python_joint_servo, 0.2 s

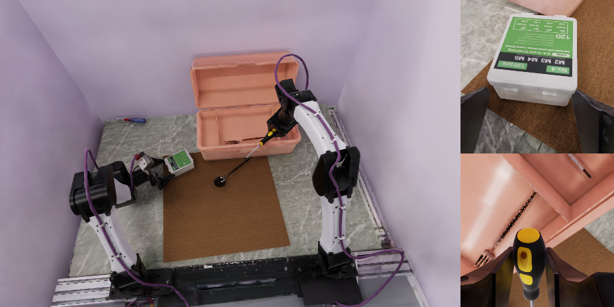R joints 11 123 120 -64 5 60, 481 -201 166, 39 -2 -92, -72 -63 -29, 31. L joints 13 126 46 58 68 21, 428 247 36, 55 -83 -12, -84 -55 -2, 85. Camera -117 5 946, 55 -3 -84, -8 -100 -2
right.servo_j([0.184, 2.150, 2.087, -1.115, 0.096, 1.054])
right.gripper.move(0.031)
left.servo_j([0.231, 2.194, 0.803, 1.020, 1.194, 0.369])
left.gripper.move(0.085)

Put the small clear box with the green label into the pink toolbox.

right.servo_j([0.200, 2.287, 2.330, -1.242, 0.210, 1.349])
right.gripper.move(0.000)
left.servo_j([0.210, 2.223, 0.830, 0.993, 1.163, 0.365])
